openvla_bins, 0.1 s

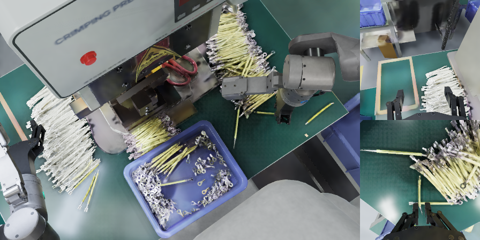R 217 -22 1074, 0 23 97, 4 -97 23, 12. L -319 27 942, -35 -61 71, 90 -42 8, 72. Camera 1070, 0 -23 -97

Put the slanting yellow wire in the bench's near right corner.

128 127 129 128 128 127 39 128 128 128 128 128 128 255
